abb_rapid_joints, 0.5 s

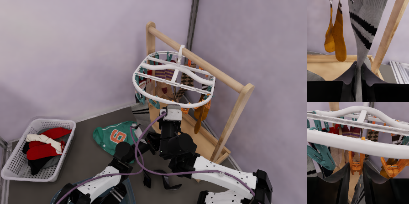R joints 43 60 55 41 66 -34, 309 -254 430, 87 -45 21, -46 -89 1, 19. L joints -54 121 83 55 28 -18, 287 -233 276, 12 -96 26, -98 -7 17, 4. Camera -121 -16 1013, 62 -24 -74, -38 -93 -1
T_ROB_R: MoveAbsJ [43.1,60.2,54.6,41.3,65.9,-33.8], vmax, fine, tool0;
T_ROB_R: g_MoveTo 18.7;
T_ROB_L: MoveAbsJ [-54.2,120.8,82.6,55.4,28.4,-18.1], vmax, fine, tool0;
T_ROB_L: g_MoveTo 4.3;

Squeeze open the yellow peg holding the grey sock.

T_ROB_R: MoveAbsJ [45.4,60.5,59.1,40.7,68.7,-37.9], vmax, fine, tool0;
T_ROB_R: g_MoveTo 16.6;
T_ROB_L: MoveAbsJ [-51.8,103.3,67.5,53.1,24.7,-10.6], vmax, fine, tool0;
T_ROB_L: g_MoveTo 0.0;
